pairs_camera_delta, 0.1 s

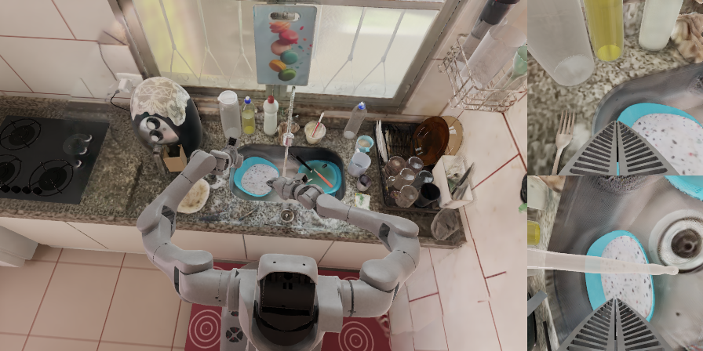R 24 34 1463, -48 -14 86, 46 80 38, 0. L -117 -94 1478, 17 -13 98, 95 30 -13, 0. Camera 1420, 1 -48 -88

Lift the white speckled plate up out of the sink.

R: position x=+0 y=+0 z=+0 rotation rx=+0.1 ry=+0.0 rz=+0.0 | L: position x=+23 y=+6 z=+23 rotation rx=-2.2 ry=-0.6 rz=-3.0
